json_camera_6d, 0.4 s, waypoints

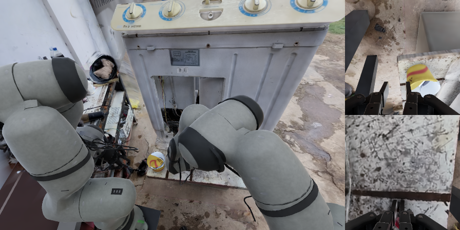R 103 320 1005, 12 68 72, -15 73 -67, 8. L -259 273 912, 60 56 57, 20 -80 57, 32. Camera 967, -12 -68 -72
{"right": {"position": [0.103, 0.320, 1.005], "rotation": [0.982, 0.029, -0.186, -0.148, 0.730, -0.667], "gripper": 0.008}, "left": {"position": [-0.259, 0.273, 0.912], "rotation": [-0.772, 0.231, 0.592, 0.198, -0.797, 0.570], "gripper": 0.032}}

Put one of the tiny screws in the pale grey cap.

{"right": {"position": [0.107, 0.302, 0.983], "rotation": [0.982, 0.029, -0.186, -0.148, 0.730, -0.667], "gripper": 0.000}, "left": {"position": [-0.259, 0.273, 0.912], "rotation": [-0.772, 0.231, 0.592, 0.198, -0.797, 0.570], "gripper": 0.032}}
